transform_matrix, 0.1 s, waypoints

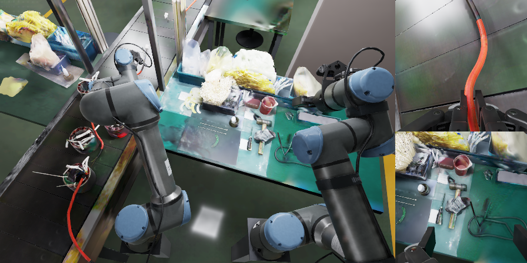R 370 -327 433, 49 0 -87, -1 -100 0, 87. L 817 476 86, 47 25 -85, -45 -76 -47, 12. Camera -148 36 1069, 53 2 -85, 5 -100 1
right matrix: 0.870 -0.011 0.493 0.370 -0.011 -1.000 -0.005 -0.327 0.493 -0.001 -0.870 0.433; gripper: 0.087
left matrix: 0.763 -0.447 0.467 0.817 -0.598 -0.763 0.247 0.476 0.246 -0.467 -0.849 0.086; gripper: 0.012

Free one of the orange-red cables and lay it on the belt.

left matrix: 0.763 -0.450 0.464 0.817 -0.598 -0.764 0.243 0.477 0.245 -0.463 -0.852 0.086; gripper: 0.052
